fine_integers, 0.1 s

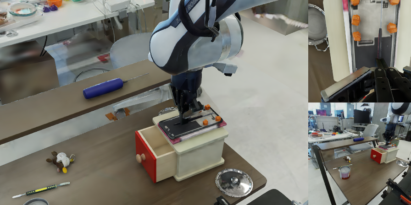R 576 -163 152, -2 0 -100, -100 10 2, 3. Camera 23 259 732, 68 -41 -60, -51 -86 0
57560,-16295,15182,21052,-23175,-196,259

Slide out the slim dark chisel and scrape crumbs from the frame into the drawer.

58303,-16925,14260,21300,-23053,-78,0
